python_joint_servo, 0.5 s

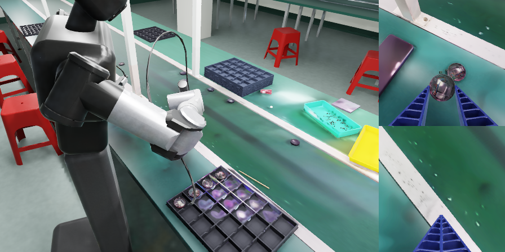R joints -62 -29 71 -93 -47 55 -83, 381 76 58, 26 47 -85, 95 -30 12, 0. L joints 17 70 -59 -144 -29 94 -38, 119 384 64, 44 51 -74, 76 -64 1, 41. Camera 82 -803 788, 24 76 -60, 95 -30 0
right.servo_j([-1.087, -0.499, 1.233, -1.625, -0.815, 0.967, -1.454])
right.gripper.move(0.000)
left.servo_j([0.304, 1.217, -1.038, -2.508, -0.506, 1.644, -0.671])
left.gripper.move(0.041)

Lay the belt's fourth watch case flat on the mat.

right.servo_j([-1.150, -0.486, 1.254, -1.487, -1.095, 0.875, -1.967])
left.servo_j([0.404, 1.254, -1.110, -2.443, -0.723, 1.472, -0.633])
left.gripper.move(0.029)
